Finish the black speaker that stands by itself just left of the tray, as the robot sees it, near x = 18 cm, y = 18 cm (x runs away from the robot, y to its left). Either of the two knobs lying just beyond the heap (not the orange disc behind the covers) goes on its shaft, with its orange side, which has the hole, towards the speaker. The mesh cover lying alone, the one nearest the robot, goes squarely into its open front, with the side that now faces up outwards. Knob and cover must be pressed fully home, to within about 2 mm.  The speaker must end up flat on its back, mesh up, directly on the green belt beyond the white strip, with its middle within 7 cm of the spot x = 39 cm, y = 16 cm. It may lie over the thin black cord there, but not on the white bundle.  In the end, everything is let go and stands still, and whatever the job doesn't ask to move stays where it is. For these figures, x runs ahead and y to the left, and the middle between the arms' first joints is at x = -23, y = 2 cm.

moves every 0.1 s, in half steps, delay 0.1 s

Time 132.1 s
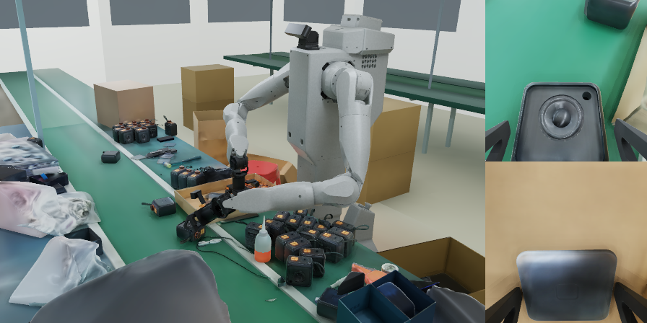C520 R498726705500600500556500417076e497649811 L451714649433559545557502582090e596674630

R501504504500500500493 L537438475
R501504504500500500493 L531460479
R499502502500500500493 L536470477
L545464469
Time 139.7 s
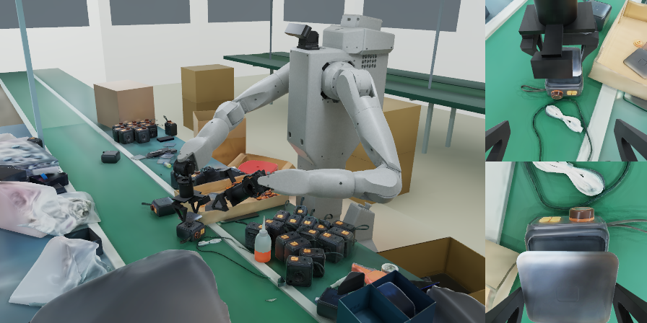C520 R449711650506600503442506419073e491633743 L481684629433559545557502582090e625661612

R503534503502500501504
R501526503
R500516500500498500490
R498510499
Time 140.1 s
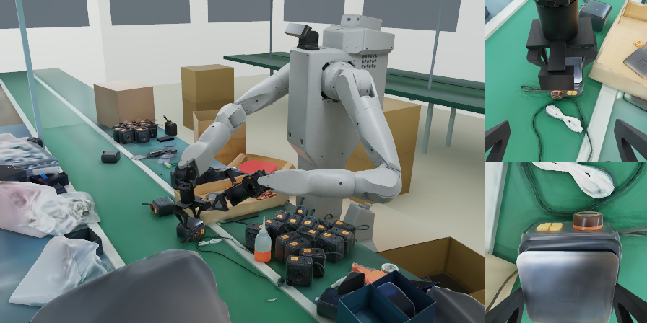C520 R450716650506600504442507419073e493635742 L481684629433559545557502582090e625661612

R502508501500500500514
R502506501500500500508
R502504501500500500505
R502504501
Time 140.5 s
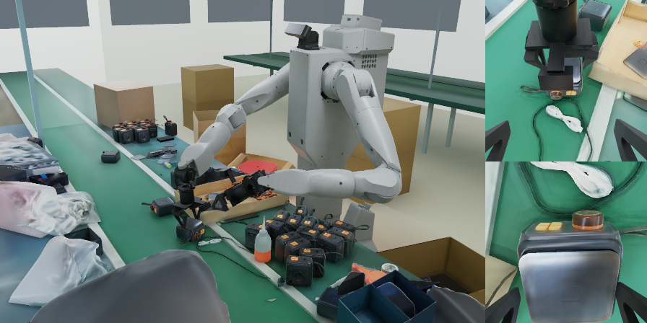C520 R449717650506600503442506418081e494635742 L481684629433559545557502582090e625661612

R502506501
R501506503
R502498501
R501492503
R501480504
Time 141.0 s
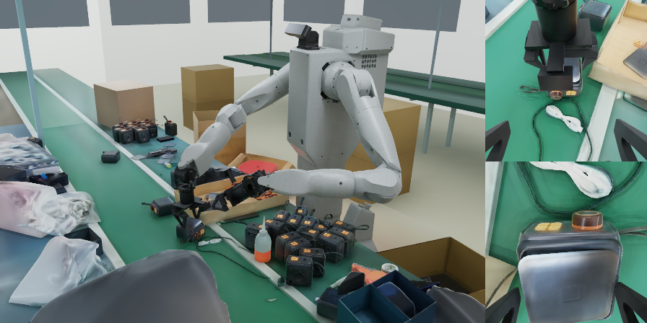C520 R450717650506600503443506418081e494635742 L481684629433559545557502582090e625661612

R499468502
R494472504502502501485
R489478502500502500485
R491486501499502502477
